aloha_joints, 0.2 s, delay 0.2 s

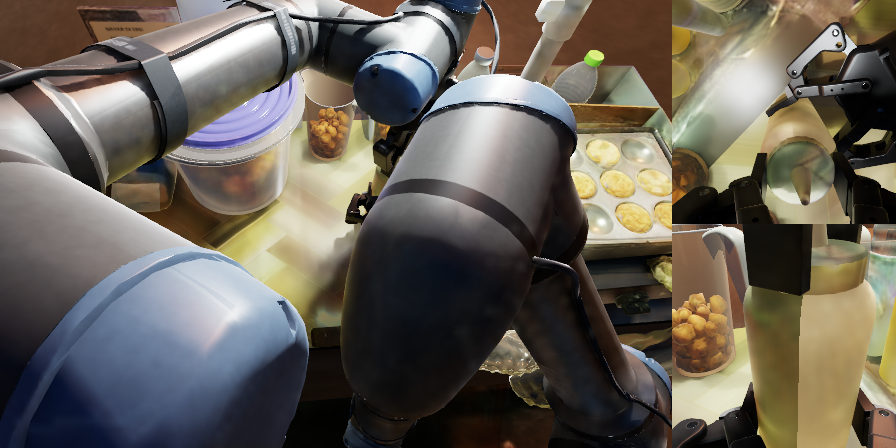R joints -27 -134 -143 54 27 39, 511 -103 83, 94 -10 -32, -10 -99 0, 58. L joints -117 -113 -86 -71 90 102, 507 -104 178, 0 0 -100, -77 63 0, 46. Camera 56 24 743, 50 -4 -87, 2 -100 6
[-2.040, -1.968, -1.500, -1.245, 1.570, 1.773, 0.52, -0.463, -2.337, -2.494, 0.941, 0.480, 0.677, 0.66]

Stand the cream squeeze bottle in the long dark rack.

[-2.039, -1.963, -1.503, -1.252, 1.569, 2.155, 0.06, -0.463, -2.337, -2.494, 0.941, 0.479, 0.677, 0.21]
